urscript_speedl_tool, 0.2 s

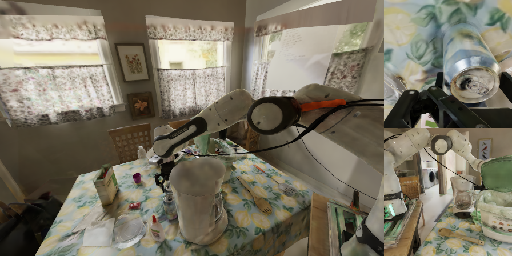R -148 558 543, 6 96 -26, 99 -3 11, 73. Camera 662, -2 36 93, 100 7 0

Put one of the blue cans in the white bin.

speedl(in_tool([0.000, 0.000, 0.000, 0.00, 0.00, 0.00]), a=5)
rq_move(66)
